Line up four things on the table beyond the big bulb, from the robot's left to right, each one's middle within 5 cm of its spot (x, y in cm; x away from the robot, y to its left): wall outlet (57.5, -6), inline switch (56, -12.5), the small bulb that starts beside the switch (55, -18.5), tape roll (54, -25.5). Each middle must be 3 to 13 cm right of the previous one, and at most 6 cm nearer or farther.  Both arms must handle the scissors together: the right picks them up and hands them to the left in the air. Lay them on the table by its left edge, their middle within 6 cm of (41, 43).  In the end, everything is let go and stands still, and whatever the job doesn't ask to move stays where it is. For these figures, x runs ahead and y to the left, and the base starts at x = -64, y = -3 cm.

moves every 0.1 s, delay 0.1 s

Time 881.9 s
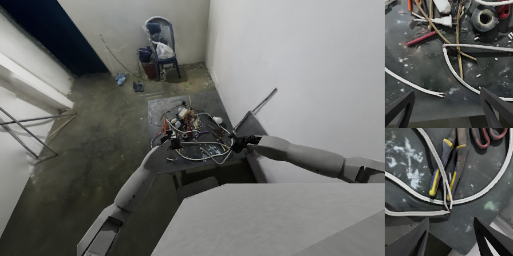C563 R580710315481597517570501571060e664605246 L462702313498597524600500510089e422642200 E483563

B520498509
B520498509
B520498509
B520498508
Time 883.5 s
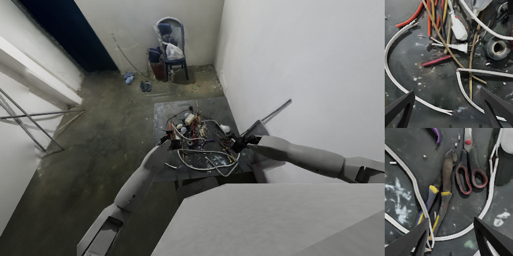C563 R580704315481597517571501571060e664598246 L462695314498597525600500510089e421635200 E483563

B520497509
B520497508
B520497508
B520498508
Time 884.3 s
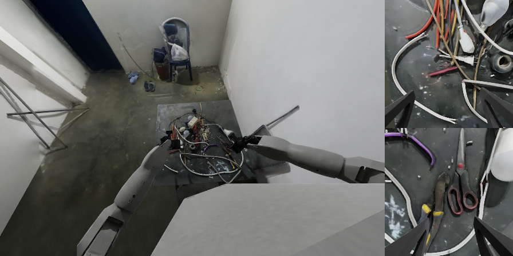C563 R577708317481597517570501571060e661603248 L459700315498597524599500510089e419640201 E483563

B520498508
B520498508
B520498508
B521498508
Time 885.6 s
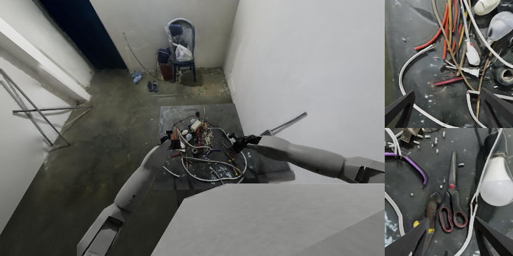C563 R581710317482597518571500570060e662604246 L462699315498597525600500509089e421639202 E483563

R491520507499500501500e489512510
R491518506e490509512
R493510510500500502486
R495507513501500501486
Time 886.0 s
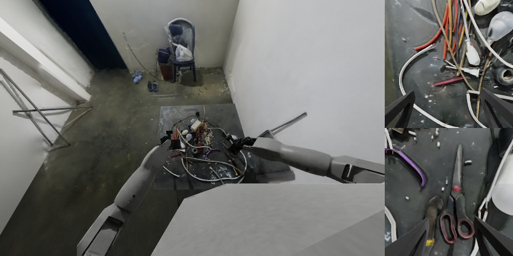C563 R578718316481597516571502570054e659607248 L462699315498597525600500509089e421639202 E483563

R496508508501500501493
R497507505
R495507500
R496507500e497500509
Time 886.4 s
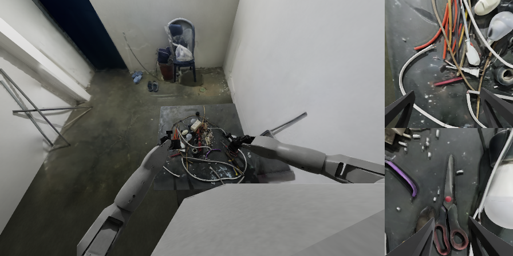C563 R578721319481597517571501570045e657609250 L462699315498597525600500509089e421639202 E483563

R496505503e497499511
R497503507
R500500510
R499499506
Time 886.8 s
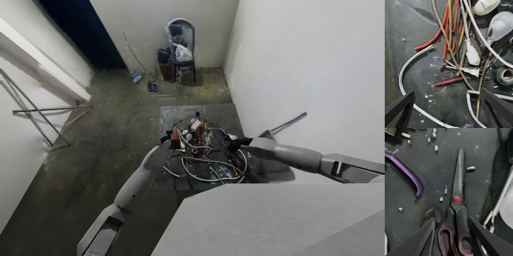C563 R578724319481597516571502570045e656610251 L462699315498597525600500509089e421639202 E483563

R498498502
R498498501
R498498500
R498498501
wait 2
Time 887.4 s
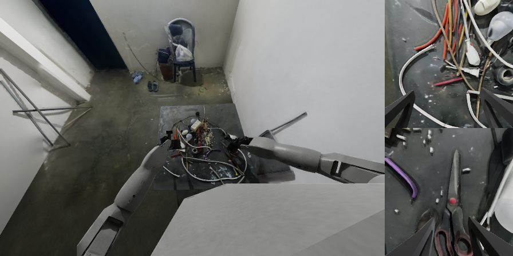C563 R578723319481597516571502570045e656610251 L462699315498597525600500509089e421639202 E483563

hold
hold
R500502501
R500504502499501500500
R500504502
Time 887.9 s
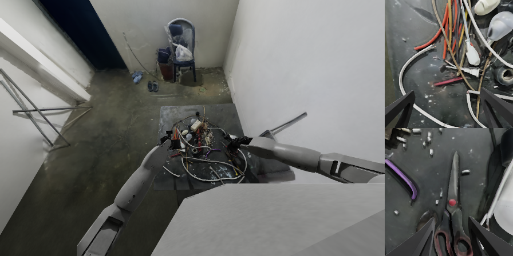C563 R577724320481597517571501570045e656611252 L462699315498597525600500509089e421639202 E483563

R499504501
R499505501
R499505501e498499507
R499505502e498498508
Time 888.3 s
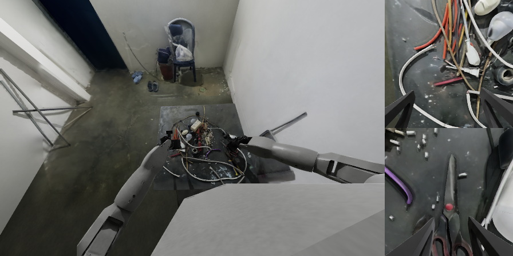C563 R576727320481597516571503570045e654612253 L462699315498597525600500509089e421639202 E483563

R499505503
R501504503
R500504504
R498505502
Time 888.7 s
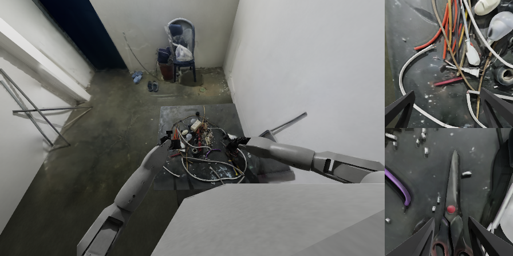C563 R577728321481597516572502570045e653612254 L462699315498597525600500509089e421639202 E483563

R499505502
R499504501
R499504500e498498507
R499504500e499497507
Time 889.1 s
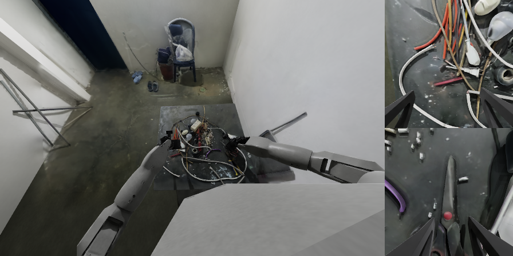C563 R576731322481597517572502570045e652614255 L462699315498597525600500509089e421639202 E483563

R500502502
R503502503
R502502501
R502503501
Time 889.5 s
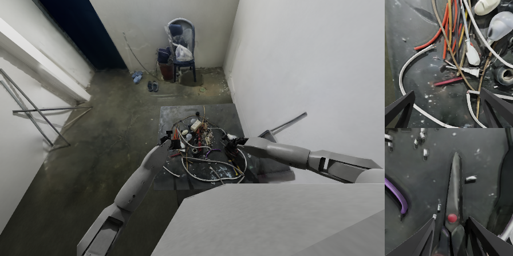C563 R575732322480597516571503570045e651614256 L462699315498597525600500509089e421639202 E483563

R502503500
R500500500
R500500500
hold
R500500499
R501499499
hold
R506499494500500500496
R511498490
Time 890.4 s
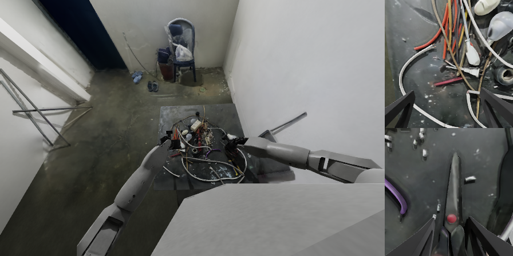C563 R575732322480597516571503570044e652613256 L462699315498597525600500509089e421639202 E483563

R510498491500500500460 Le488491505
R509500493499500499460 Le488491505
R504501497499500499470 Le488491505
R502500498499500499470 Le488491505
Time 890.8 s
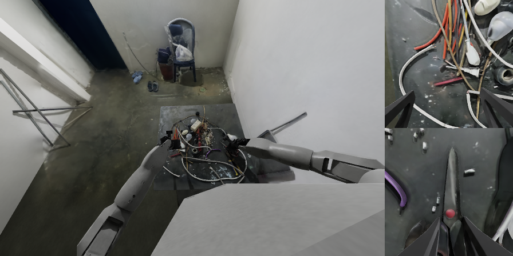C563 R577731320480596517571503570031e653612255 L462699315498597525600500509089e420639202 E483563

R502499498499500499470 Le488491505
R502495497 L502498500501500498500e482487507
R502490498 L504498500501500496500e475483509
R499479499500501502490 L502494501501500493500
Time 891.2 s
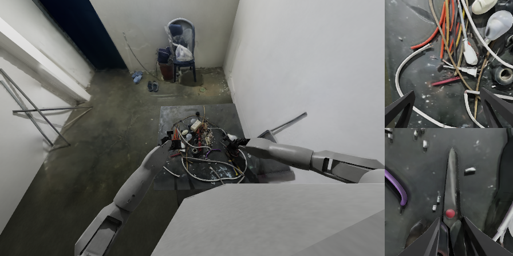C563 R577730319480597516571503570031e654611255 L466701313503597524600495507089e417637203 E483563

R499471501499502504490 L499490506503499491500
R497466501497503508490 L510492502502499486500e479484502
R494465501495505512490 L514495498501499485500e476481503
R491464500493506516490 L510493500502499485500
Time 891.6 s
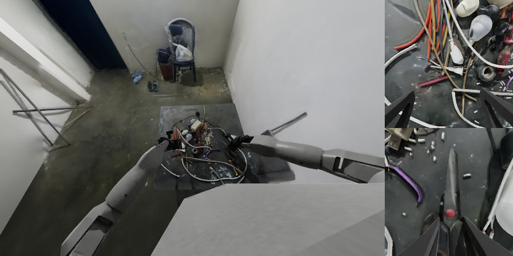C563 R575718320470595513574514566031e659605255 L471699313521594525597476508089e410632204 E483563

R491465499493506516490 L505490505504498486500
R490467499493507516490 L511493501503499484500e485487498
R487468499493507517490 L515497496501500484500e485487499
R483472500493507517490 L511496496501500485500
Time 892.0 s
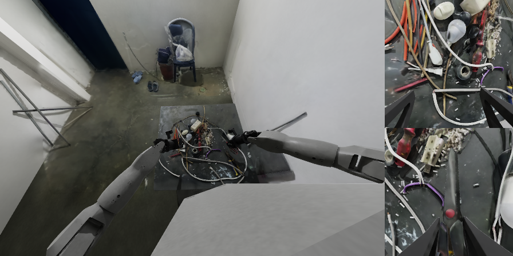C563 R570704321449586509574538556031e663598255 L477696313542586529589454508089e405628203 E483563

R480475501493507517490 L507493504502498485500
R477479502493507517490 L510494501502499484500
R474481503493507518490 L514498497501499484500e495494498
R470485503493507518490 L514499496501499485500e495494498
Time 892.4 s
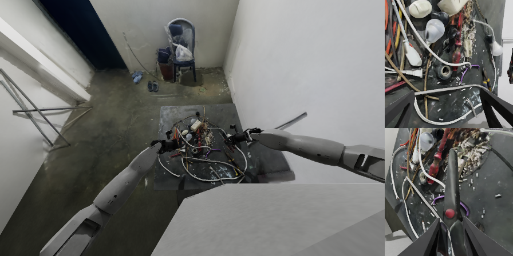C563 R561695323431572507567560544031e663598255 L482693315560573533575435507089e403627202 E483563

R469488503493507518490 L511497498501499485500
R466489504493507518490 L509492503503498484500
R464490505493507518490 L512494501502499484500
R463492506493507518490 L515499497501499484500
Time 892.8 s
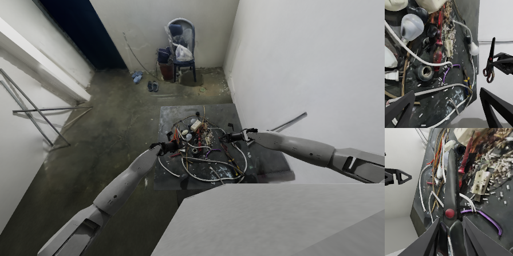C563 R547691324415552508552580530031e657608252 L487690315576554536556418505089e404627201 E483563

R461493507493508518490e475535489 L516499497501499484500
R461491509493508518490e472536488 L518496498501499483500e506504502
R460491507493507519490 L516496498501500484500e506503503
R461494503492507519490 L514496500502500484500
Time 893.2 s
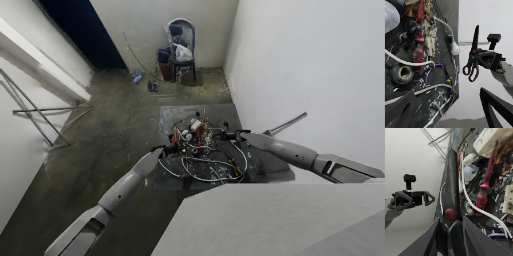C563 R533687329406530515533593518031e648620249 L494689313587534537535406504089e407630201 E483563

R462495504492507518490 L514494503503499484500
R463492505493506517490 L515496500502499486500
R468491507495506514490 L514498498501499488500
R474492506496505512490 L511498499500500490500
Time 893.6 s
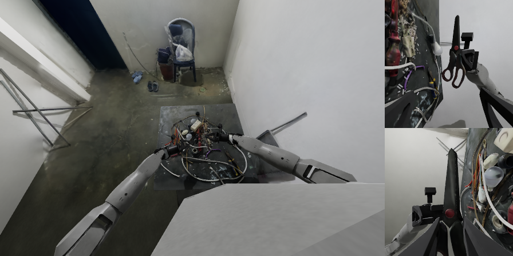C563 R520687329403513520514599506031e638629246 L498686314591515539516401501089e410632201 E483563

R485493504498503507490 L507500499500500495500
R489494505498502506490 L506499499500500496500
R490495505498502506490 L506498499501500495500e500498506
R489495505498503506490 L506499499501500495500e500498506
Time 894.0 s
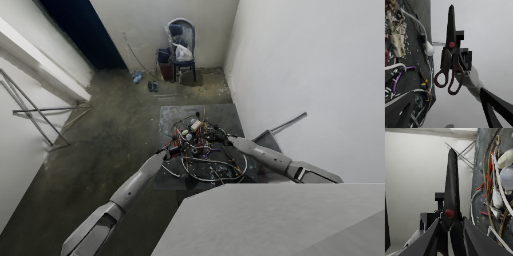C563 R517686331403507523508600503031e633633245 L500686313592509539509400501089e412634202 E483563

R488494503499502506490 L504499501500500496500
R489494502499501505490 L501496505501499496500
R491495503499502504490e488507495 L502496504501499496500
R492495503498502504490e488507495 L504497501500499496500
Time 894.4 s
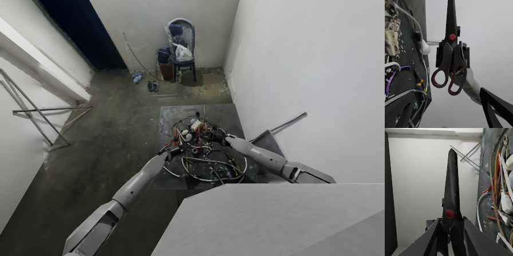C563 R513685332403501525502600502031e629635244 L502686313592503539504400500089e413634203 E483563

R491496501498502505490 L504498500500500497500
R494499498499500503490 L503498501e499498504
R498500498
L500498501
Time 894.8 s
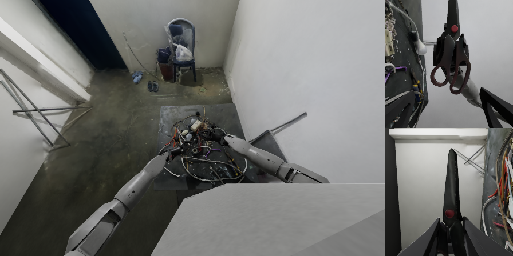C563 R511684333404498527498600501031e626637244 L504687312592501538501400501089e414634204 E483563

R500497500 L498497503
R500497500 L498497502
R500498499 L499498501
R500498500 L500498501
